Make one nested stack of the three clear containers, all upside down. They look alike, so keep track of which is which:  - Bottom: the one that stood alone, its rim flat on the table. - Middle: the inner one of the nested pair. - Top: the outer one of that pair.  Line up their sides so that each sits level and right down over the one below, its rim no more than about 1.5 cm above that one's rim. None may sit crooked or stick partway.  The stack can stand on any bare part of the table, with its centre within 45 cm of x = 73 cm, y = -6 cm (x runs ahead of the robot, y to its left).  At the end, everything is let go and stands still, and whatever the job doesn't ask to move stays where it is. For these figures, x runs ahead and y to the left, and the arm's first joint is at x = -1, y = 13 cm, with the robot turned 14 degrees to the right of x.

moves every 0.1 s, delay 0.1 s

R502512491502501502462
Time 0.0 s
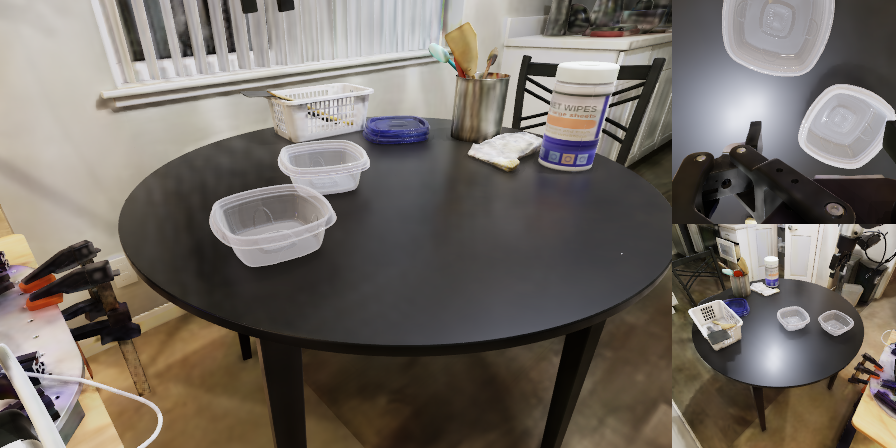C528 R476502396507600505436501577087e377407324

R503524482503503504462
R505532476505504505465
R506538473507504505475
R507539472508505505485
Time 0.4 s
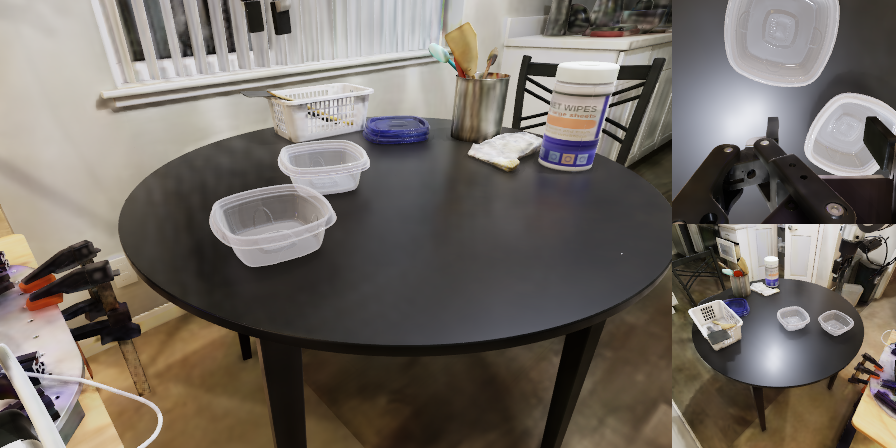C528 R477507391503600506439497579059e378407324

R506537474507504505495
R506537474507505505500
R507537474508505505500
R507536475508505504500
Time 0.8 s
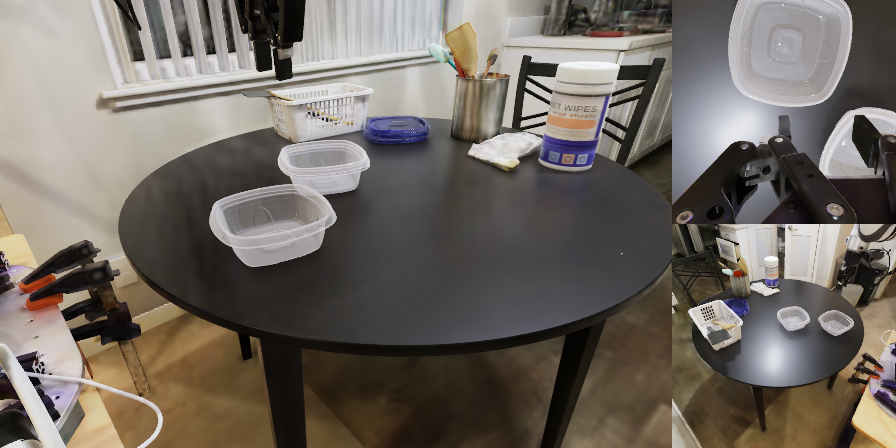C528 R478519382497599512443489581049e381407324

R508537473507505504500
R508538472507505504500
R508537473507504504500
R509538472507505504500
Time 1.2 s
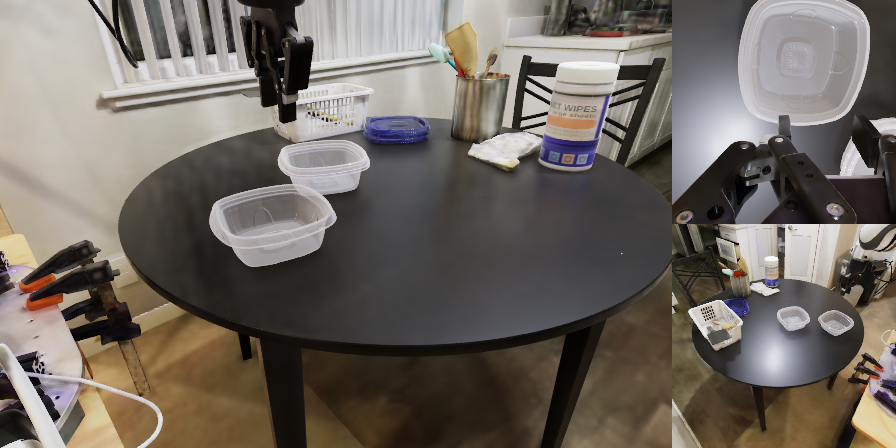C528 R479529374492598518448481583049e386407326

R510538472507505504500
R510536474506505504500
R508527481504503502500
R508523484503502502500
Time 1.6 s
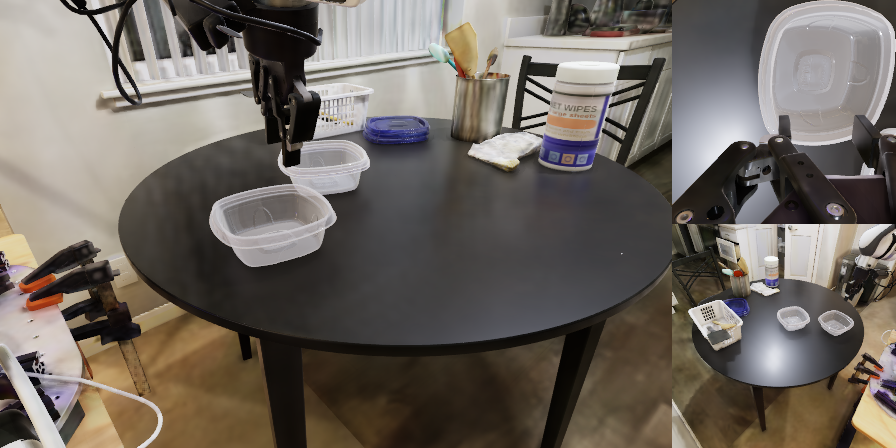C528 R480540366488596524453473584049e393408329

R508519488503502501500
R509516488504502501500
R511515488503503501500
R511513489503502500500
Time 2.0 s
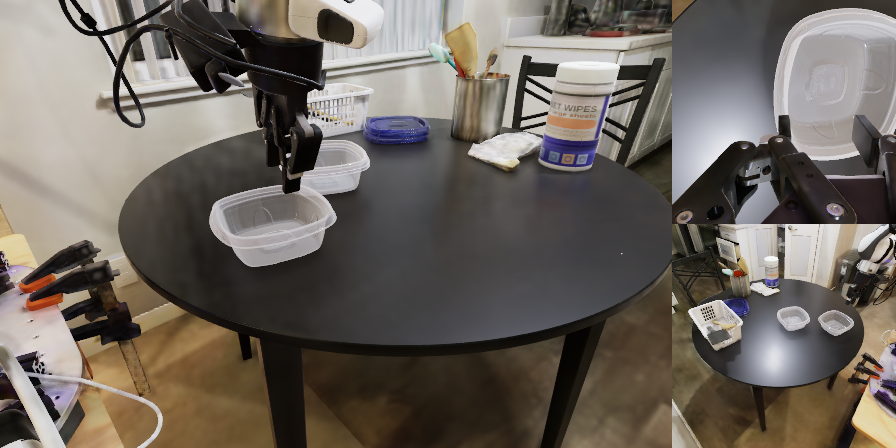C528 R480546363485595527456470584049e397409332

R510511491503502500500
R509509493
R509508493
R509508493502502500500
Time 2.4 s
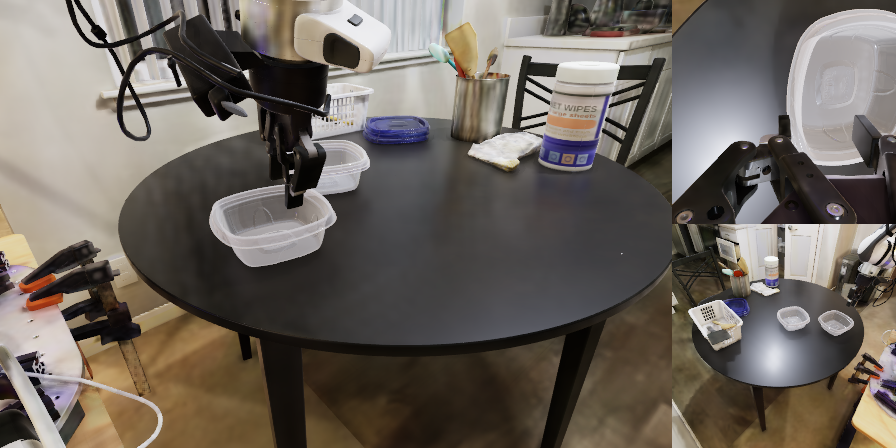C528 R481549360484595528458468585049e401410333

R509507493
R508505495
R507503496
R507501498
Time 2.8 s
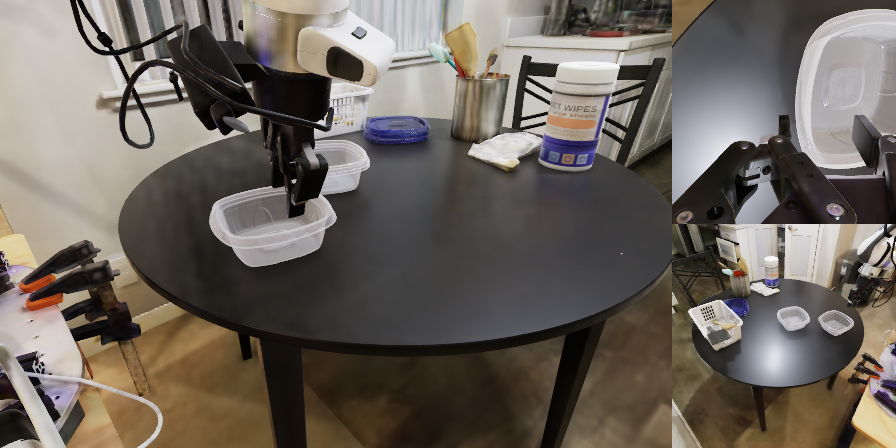C528 R482551359484594529459467585049e402410334

R507500499
R507499499
R506499499
R505500499
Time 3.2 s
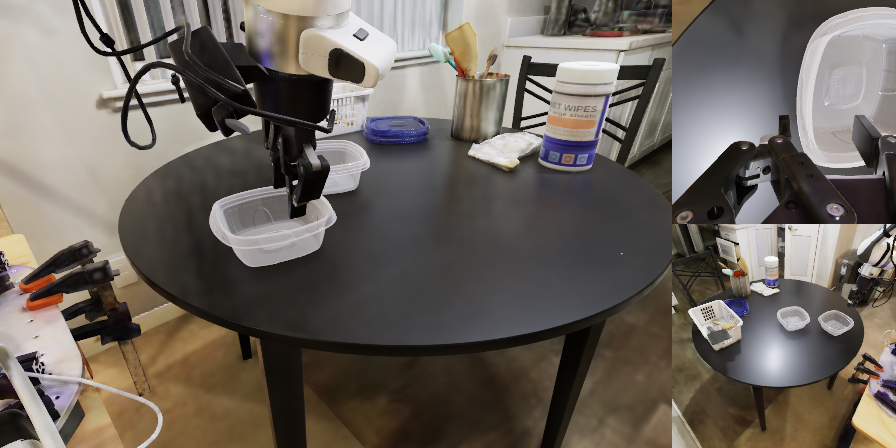C528 R482551359484594529459467585049e403410335

R503500499
hold
hold
hold
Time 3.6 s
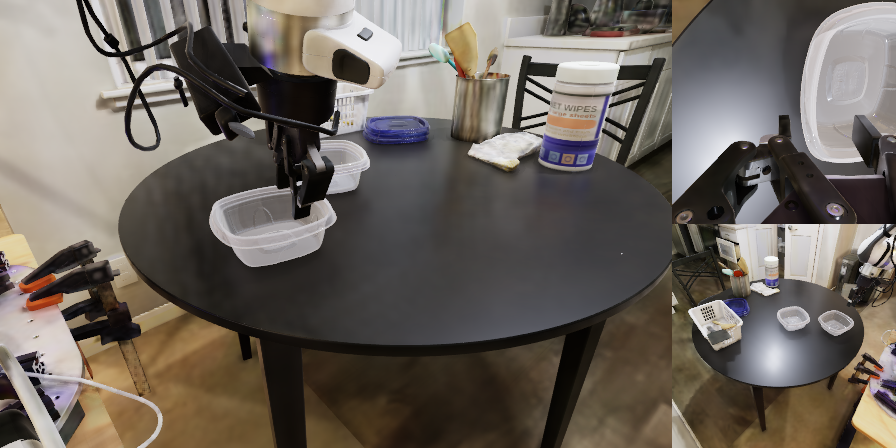C528 R483551358485594530459466585049e404411335

hold
R497514505
R496525508
R495533508500499500500
R495529504
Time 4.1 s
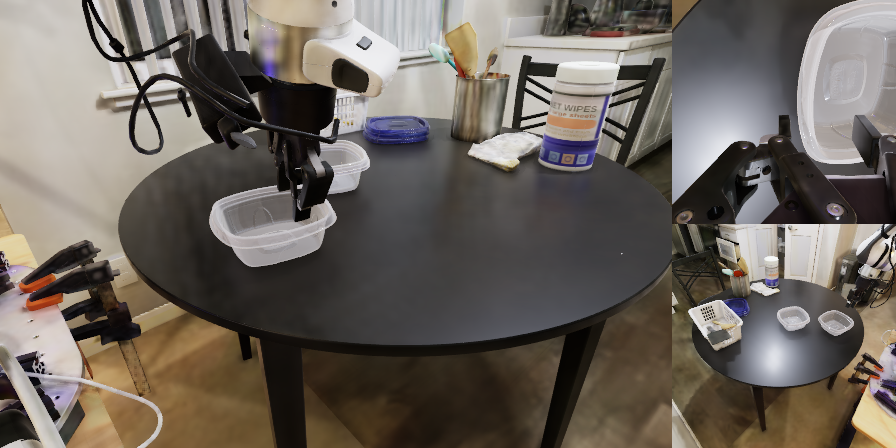C528 R483553360485594532459465584049e405411336

R495527503
R497521503
R498518504
R499515503
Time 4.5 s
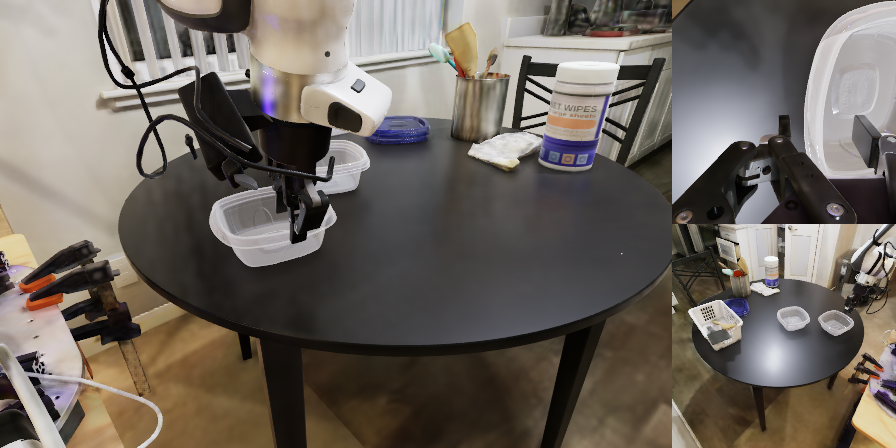C528 R481561361484594531459465584049e410414341

R500513503
R500511502
R501510502
R501510502
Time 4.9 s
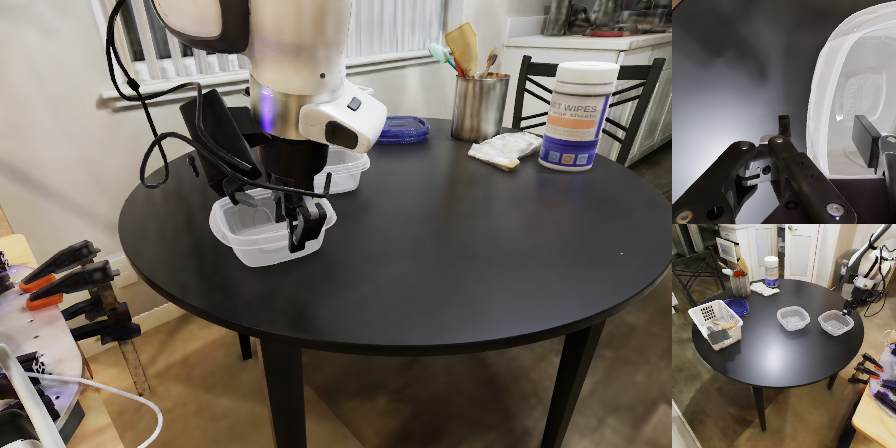C528 R480565363484594531459465584049e413415343

R501509502
R501507501
R502504500
R502501499
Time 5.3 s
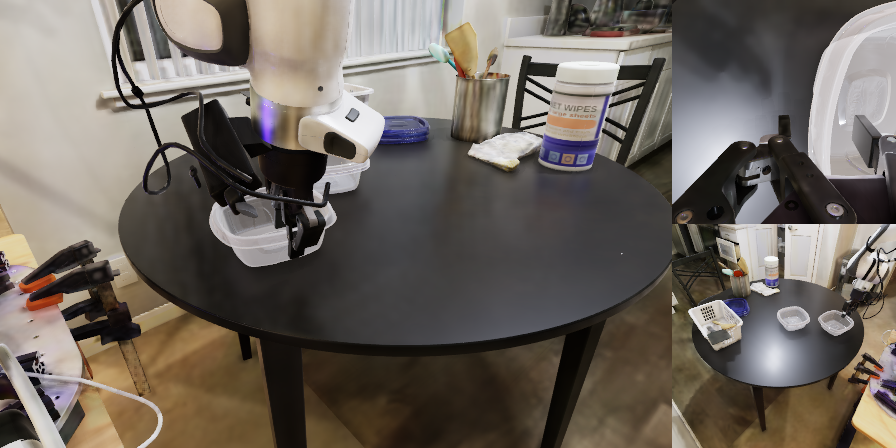C528 R480568363484594531459465584049e414417344

R503500499
R502499499
R502499499
hold
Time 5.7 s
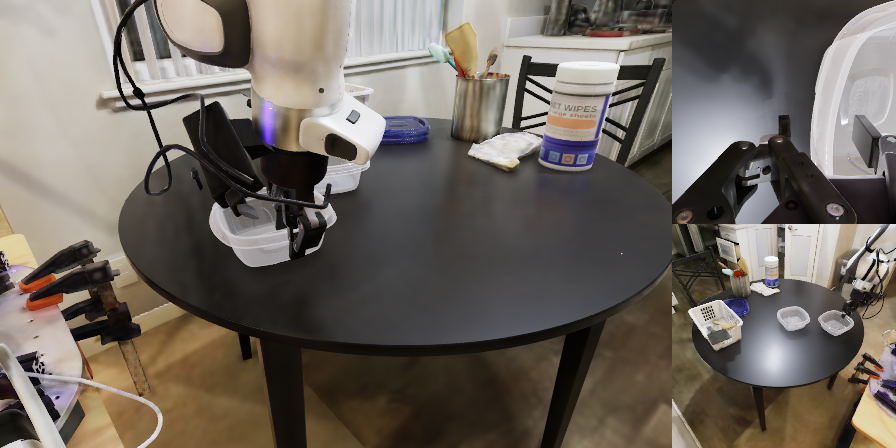C528 R480568363484594531459465584049e415417344

hold
hold
hold
R499499500500500500460
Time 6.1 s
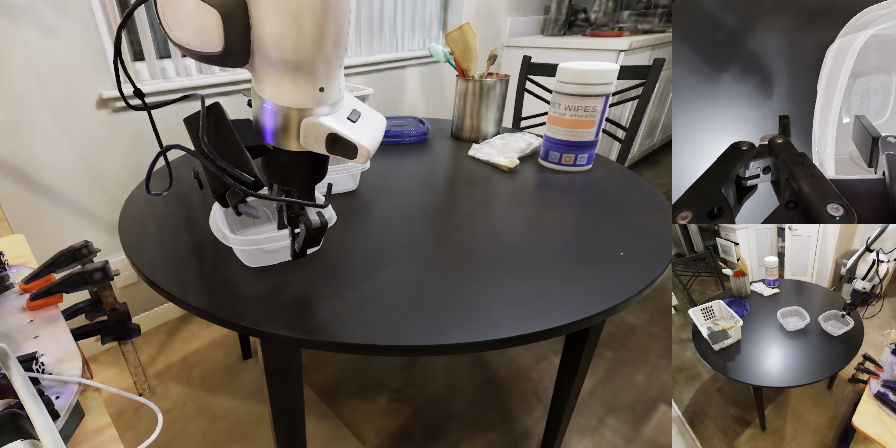C528 R481568363485594531458466584049e415417344

R499499500500500500460
R499499500500500500460
R499499500500500500463
R499499500500500500473
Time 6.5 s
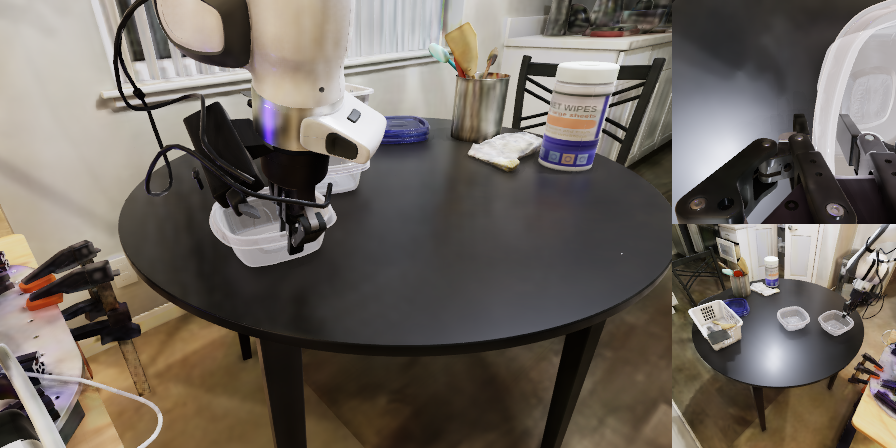C528 R481568363485594531458466584021e415417344

R499499500500500500483
R499499500500500500485
R499500500500500500485
R499499500500500500485
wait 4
R500477505
R501455510
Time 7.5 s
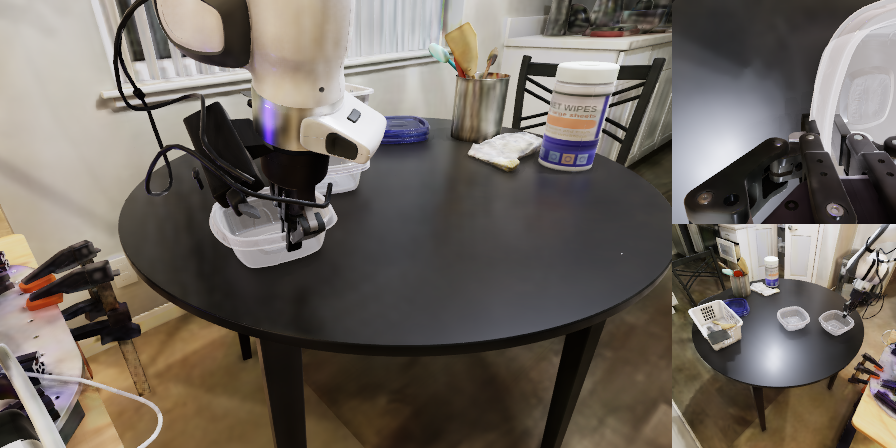C528 R481568363485594531458466584014e414416344

R504442526500502500490
R504436542501504501490
R503447549501505502490
R502461550500505503490
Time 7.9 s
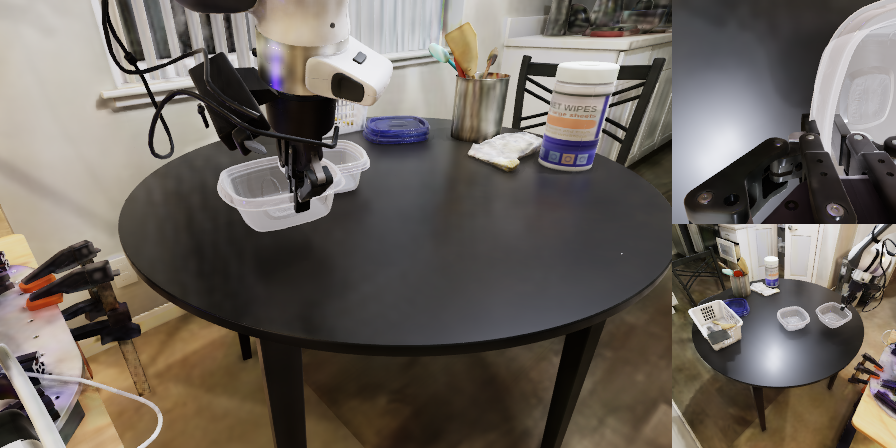C528 R484554370488594532459466585014e407412340

R503474547499504504490
R502486534498503504490
R505494534497503504490
R507498536497504504490
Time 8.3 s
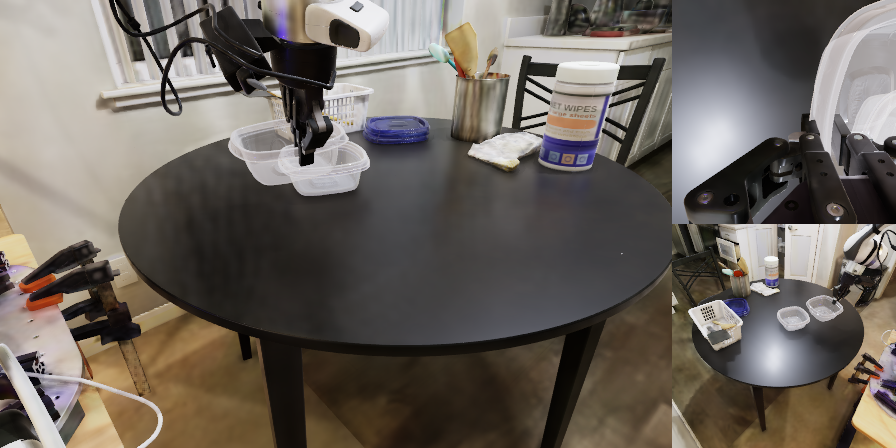C528 R485545384490594534463465586014e402411339

R509501543497505504490
R509504537497504504490
R511508540497505504490
R513510543497506503490
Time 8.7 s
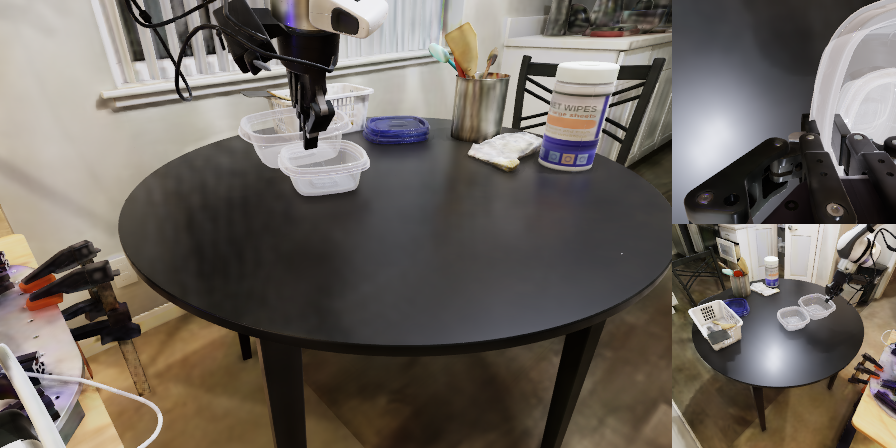C528 R487543395490594534466465587014e403411342

R515510547498506503490
R514510542498506503490
R514510539499505502490
R513511534499505502490
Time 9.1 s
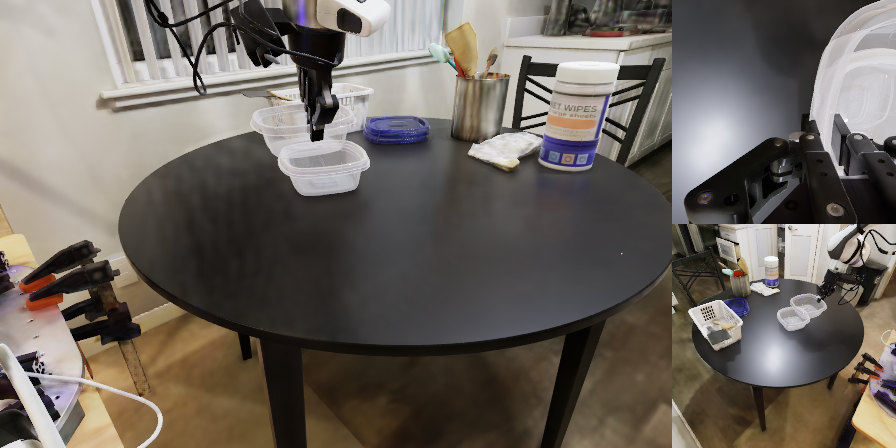C528 R489543406490594533470465589014e405413347

R512510531499505501490
R511509528499505501490
R509509525499504501490
R508508522499504502490
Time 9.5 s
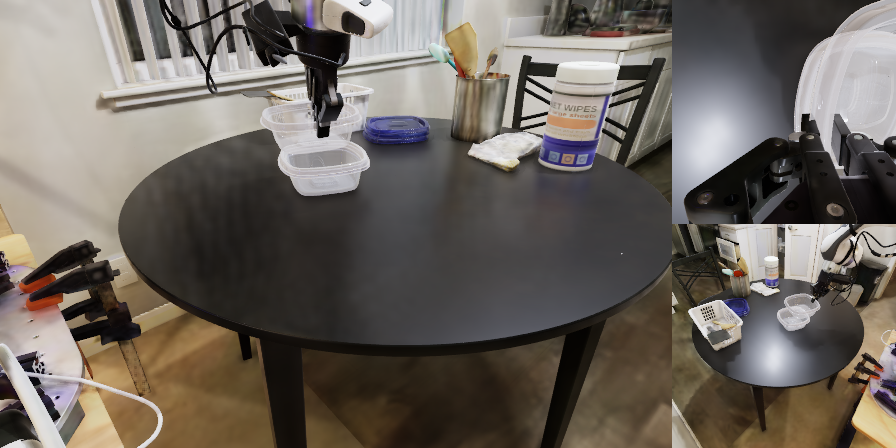C528 R491544413491594534473465590014e408415351

R508508520499504502490
R507508518499503502490
R506508518499503501490
R506508517499503501490
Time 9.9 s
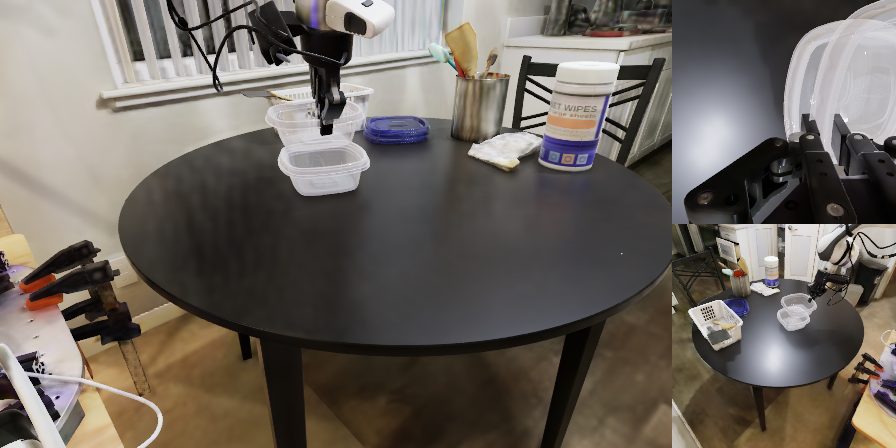C528 R492544417492594534474465590014e409416353

R505508516499503501490
R504508513499502502490
R504508510
R503508508
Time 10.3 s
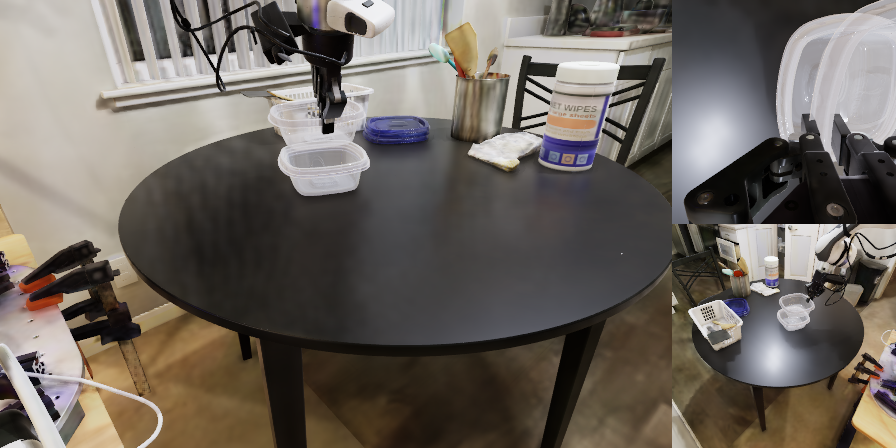C528 R493544419492594534475465590014e409417354

R503507508
R502507507
R502506506
R501505504
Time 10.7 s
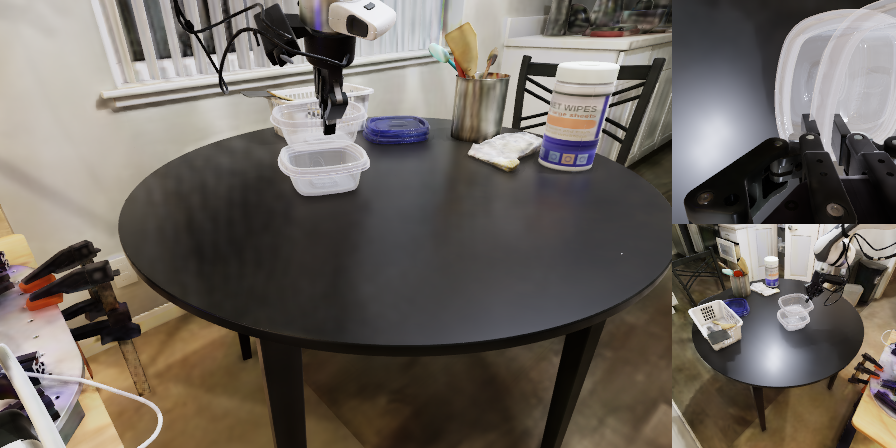C528 R493545420492594533476466591014e410418355

R500502502
hold
R499498498
R499497498
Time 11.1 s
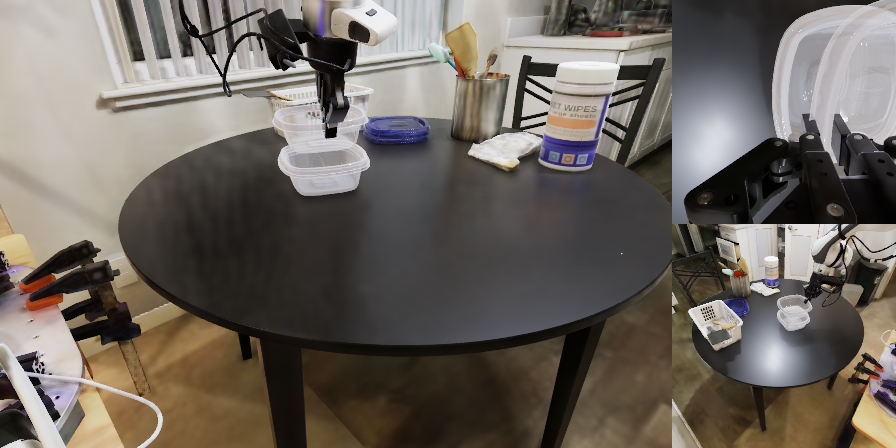C528 R494547422491594533477466591014e411419357

R498498498
R498498499
R498498499
R498498500
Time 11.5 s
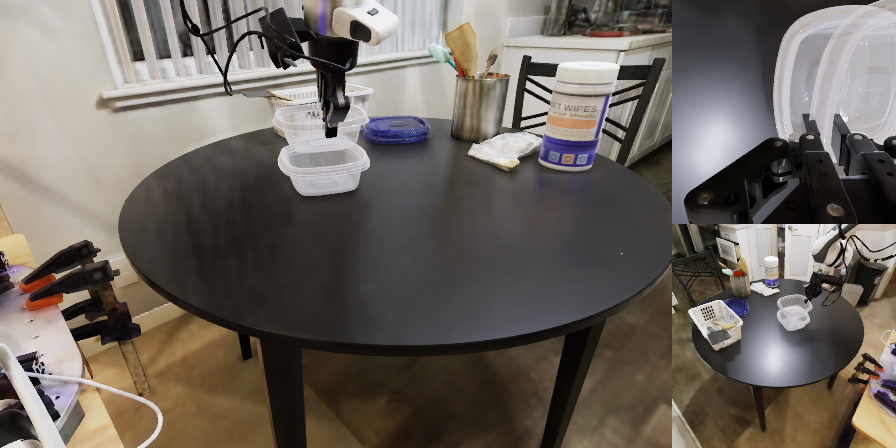C528 R494546421491594533477466591014e411419357

R498498499
R498498499
R498498499
R498498499
R498499499
R498499499
R498500498
R498500498
R498501498
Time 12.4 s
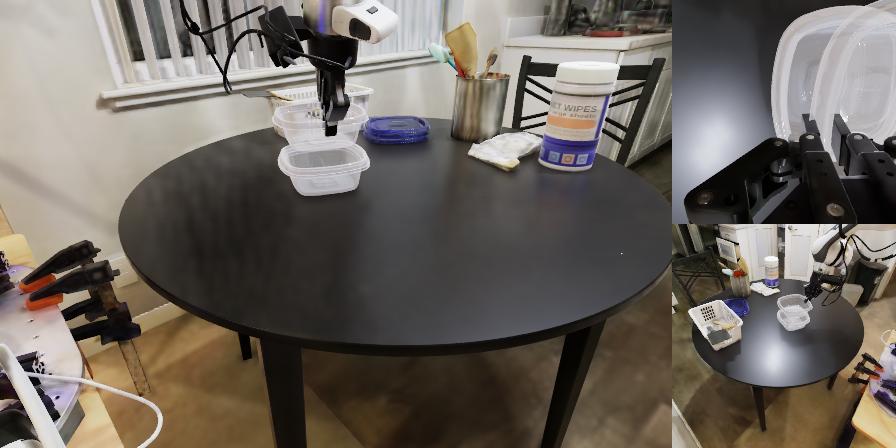C528 R494546421491594533477466591014e411419356

hold
hold
hold
hold
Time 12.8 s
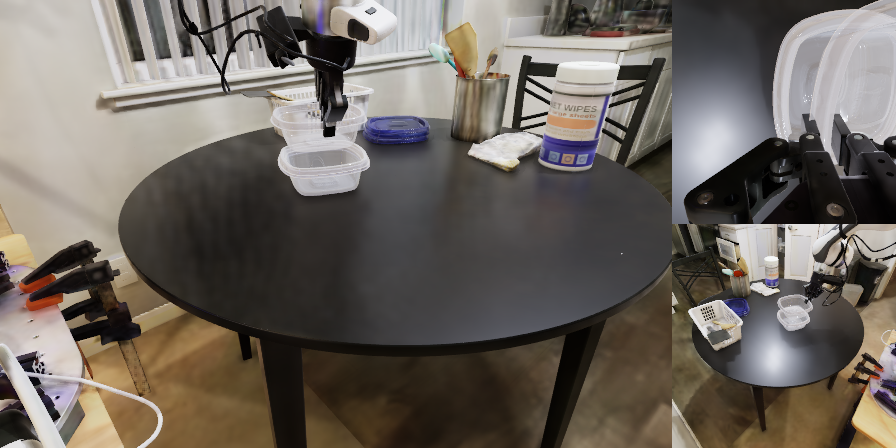C528 R493546421491594533477466591014e411419356

hold
R502513501
R503523501500501499490
R504531502
R506530503
R507530504
R508527504
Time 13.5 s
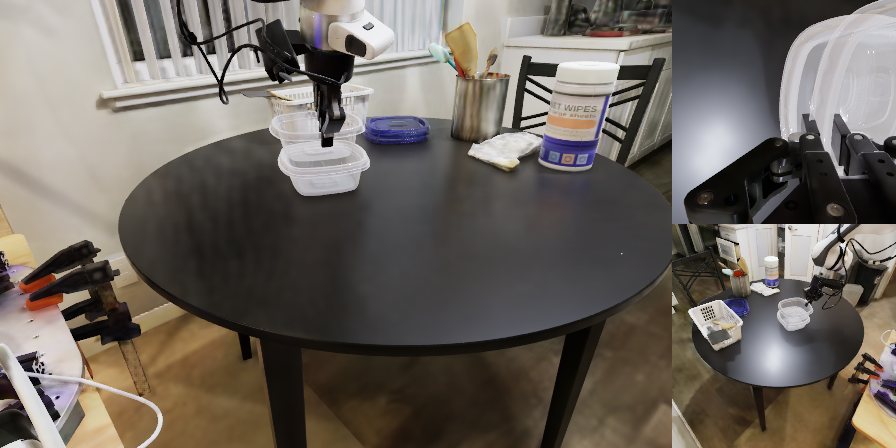C528 R492551420490594533478465591014e412420358

R509524504
R510521504
R510519504
R510518504
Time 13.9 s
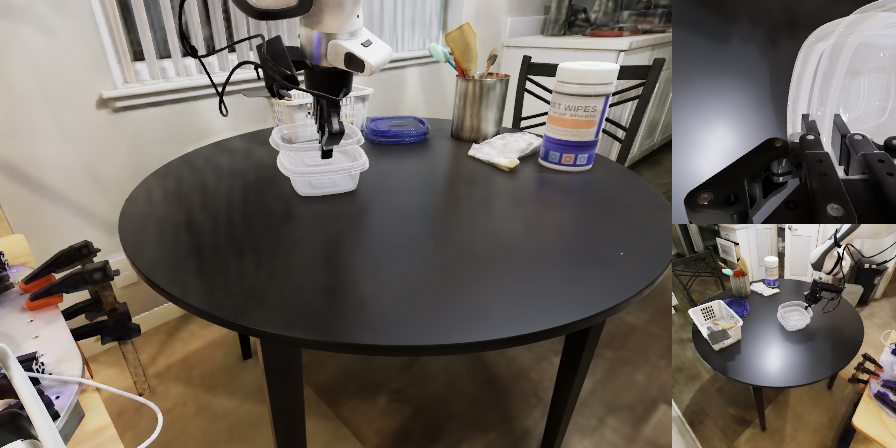C528 R492556420490594533478466591014e414422360

R510518505
R510518505
R511516505
R511514505
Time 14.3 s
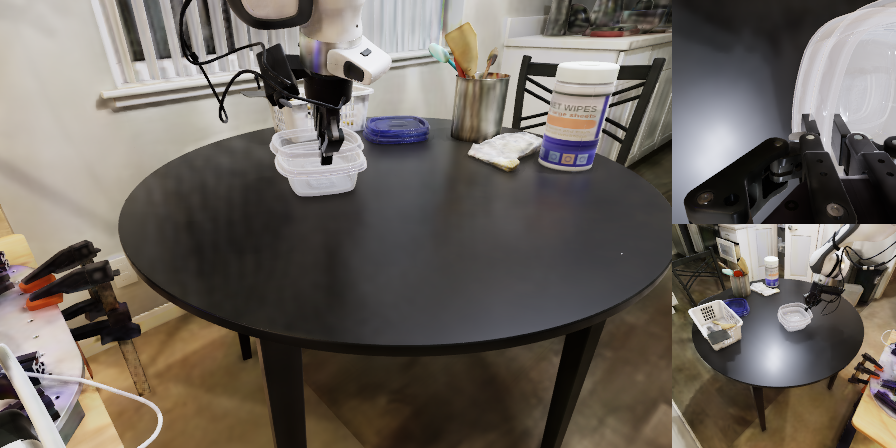C528 R491559420490594533478466591014e415423361

R511511505
R511509505
R511508506
R511508506
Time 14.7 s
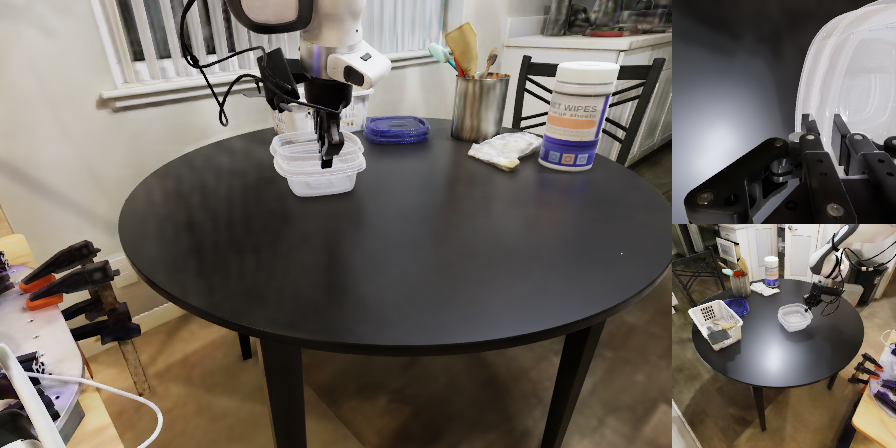C528 R492560420490594533478466591014e416424361

R510508505
R507506503
R504504502
R502501501
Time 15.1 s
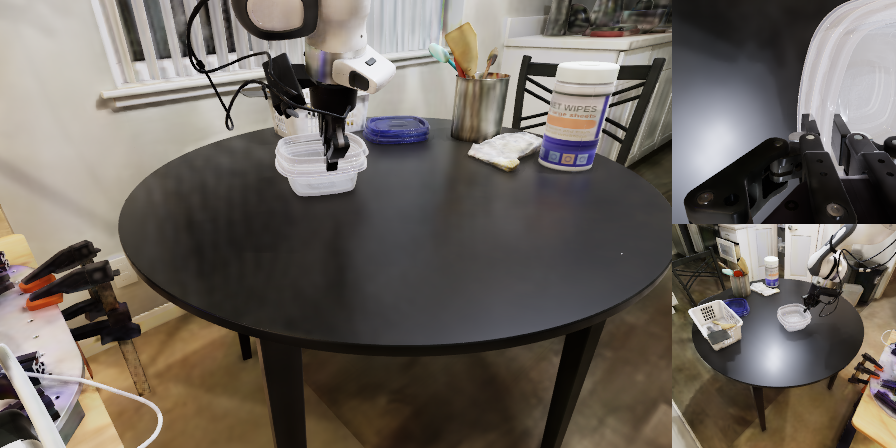C528 R494562421492594533478466591014e417425362

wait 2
R498499499
R498499499
R498499499
R498499499
R498499499
R498499499
R498499499
R498499499
R498499499
R498499499
R498499499
R498498499
R499498499
R499498500
R499498500500500500540
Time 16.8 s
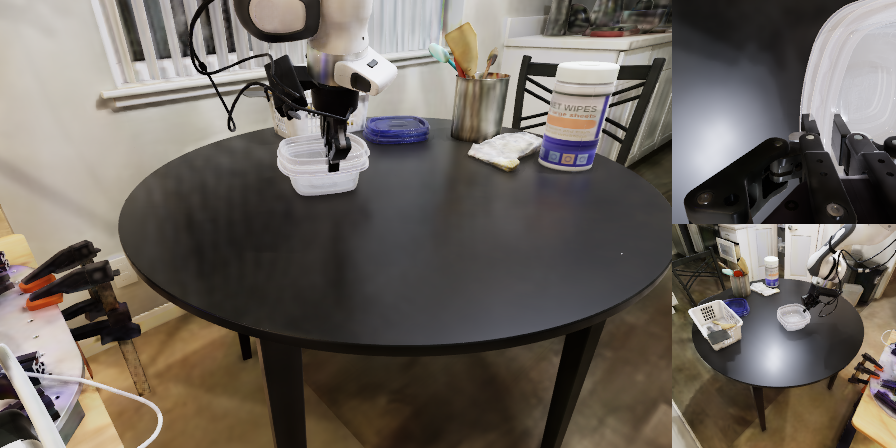C528 R494563421492594533478466591014e418426363

R499498500500500500540
R499498500500500500540
R499499500500500500533
R499500500500500500523
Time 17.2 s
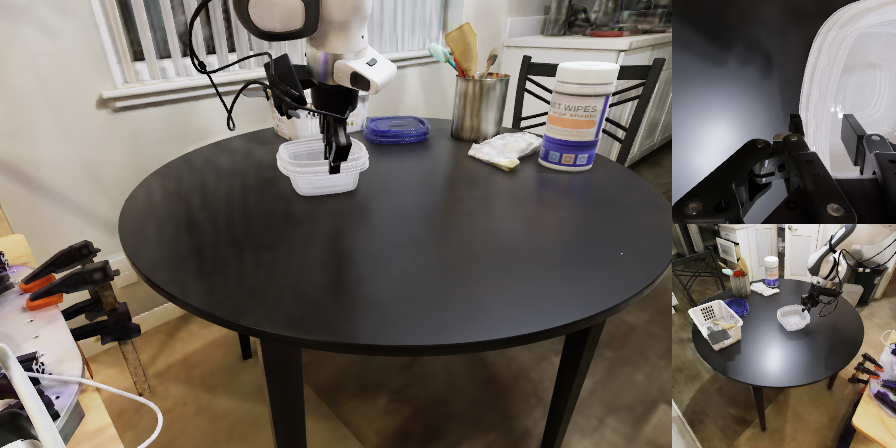C528 R494562421492594533478466591038e418425362

R499501500500500500514
hold
hold
hold
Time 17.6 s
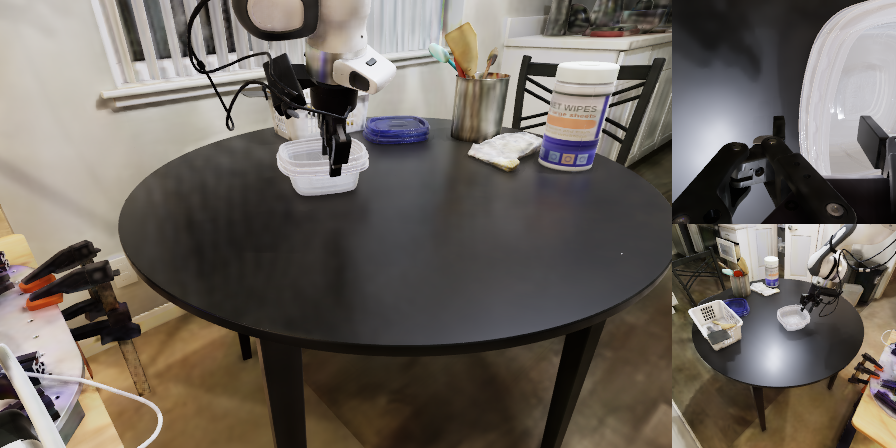C528 R494562421492594533478466591056e418425362

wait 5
R501493496507500502500
R502485492515499504500
R503481487522498506500
R503478482525498508500
R503481482526498508500
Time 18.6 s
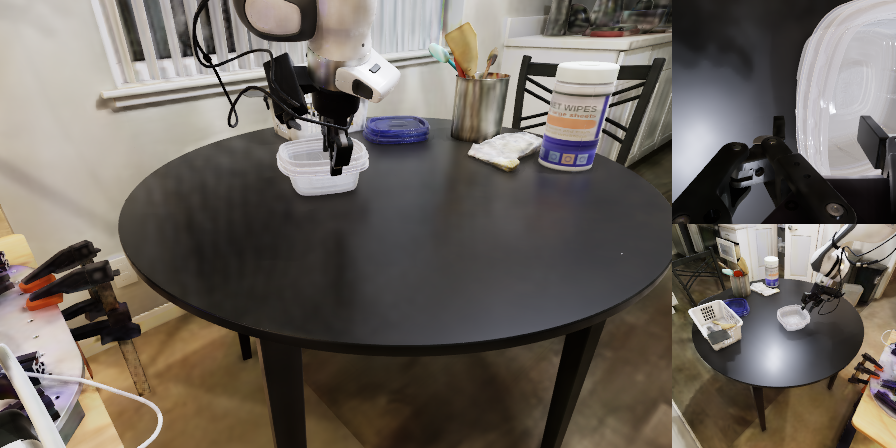C528 R495560420490589545479454586056e419425359

R501486486523498507500
R499491491520498506500
R498494495518498505500
R499497497518498505500
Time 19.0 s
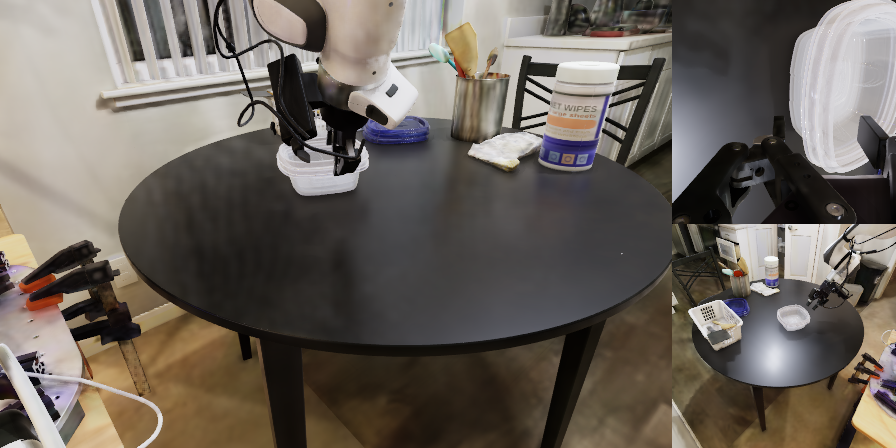C528 R496556414485576563482435574056e423424352

R501499496518498506500
R502501496515498505500
R504502498510499504500
R505501502507499503500
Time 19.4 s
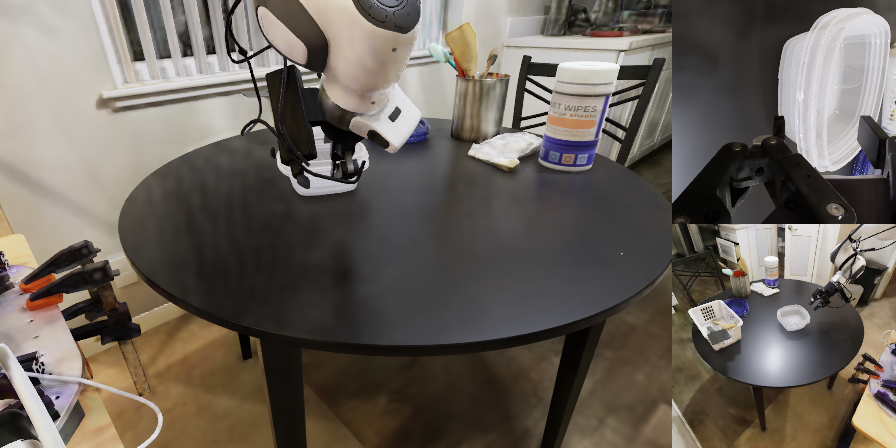C528 R495556412483566573484425564056e426425349

R504499505505499502500
R504498506504498502500
R505498505503498502500
R505500502502499502500
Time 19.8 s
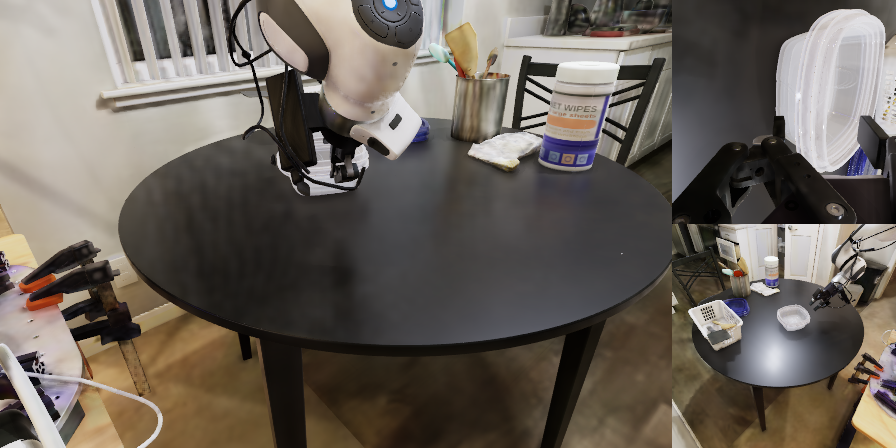C528 R495556413482563575484422561056e428426348

R504502500
R502503499
R500502499
hold
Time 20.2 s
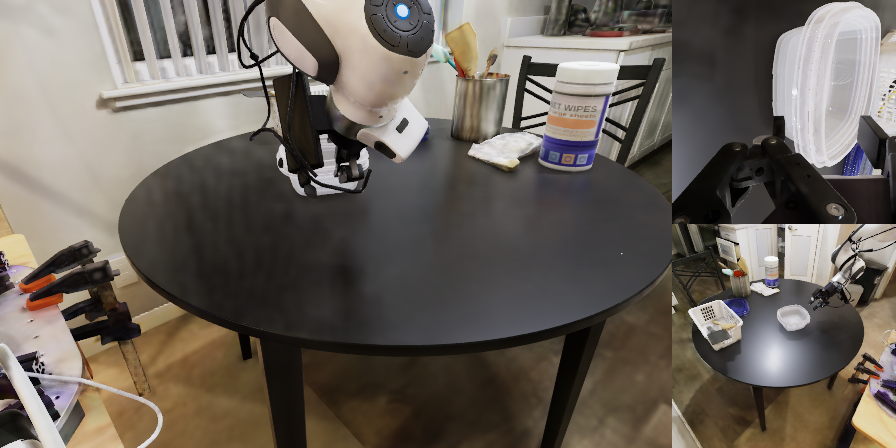C528 R497556413481561577485421559056e429427348

R498499499
R498499499
R498499499
R498499498
R498499499
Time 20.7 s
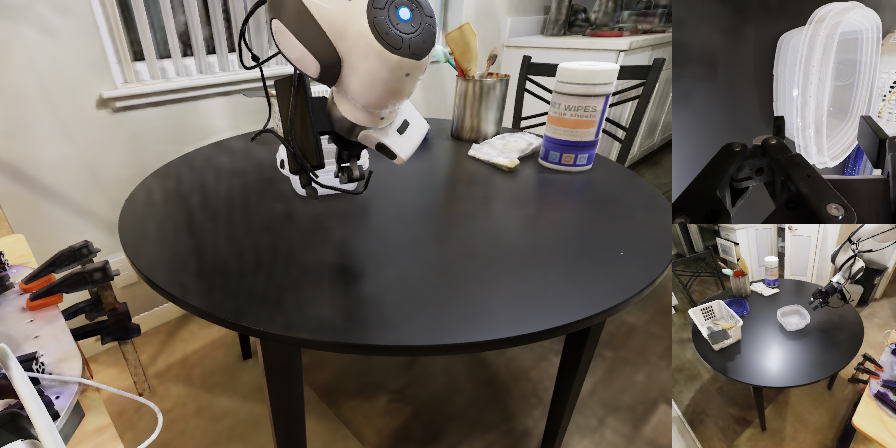C528 R496556413480561576485421559056e430428348

R499498499
R499498499
R499498500
R499498500
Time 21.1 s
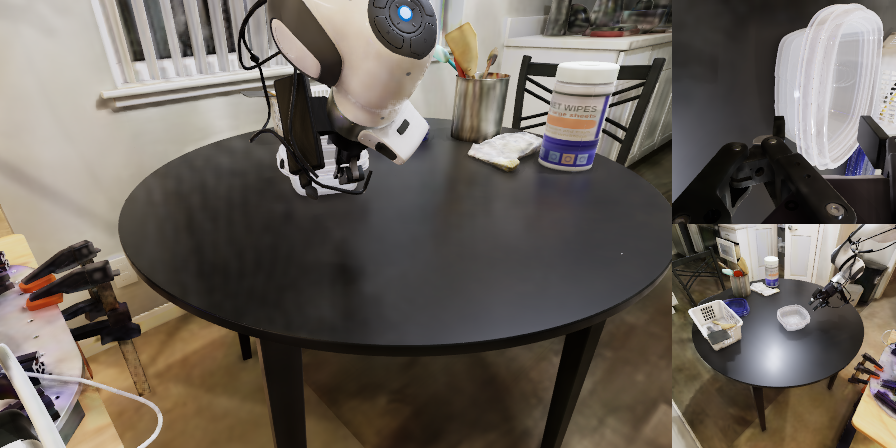C528 R496556413480562576485421560056e430428348

R499498500
R499498500
hold
hold
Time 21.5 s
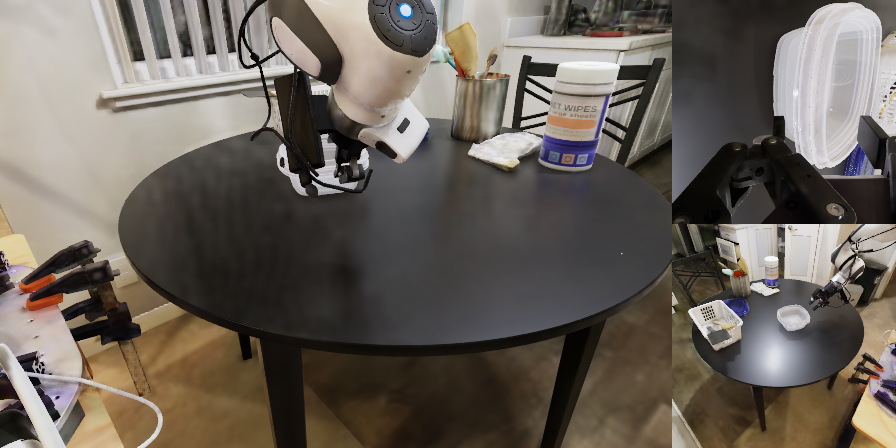C528 R496556413480562576485421560056e430428348

R498500499
R498501499
R498501499
R498505501507500502500
R498508504514500503500
R499511506520500504500
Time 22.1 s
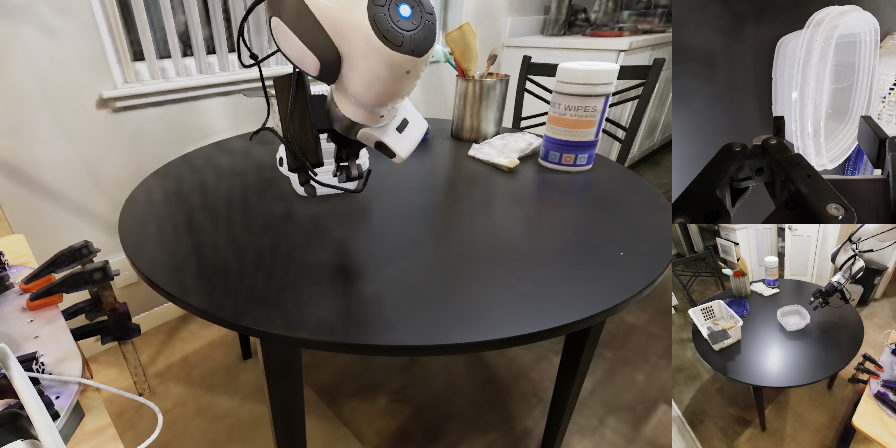C528 R495556413479560577486420559056e430428348

R504516506525501504500
R507519511525502504500
R510519516524502503500
R513515516518502502500
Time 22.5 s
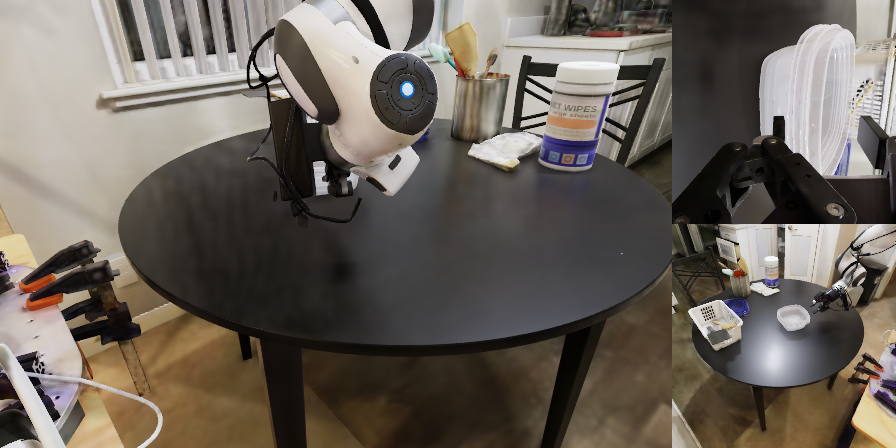C528 R491558414475544586491410543056e436433345

R513511518513502500500
R513507518510503499500
R513504518509503498500
R511504516508503498500
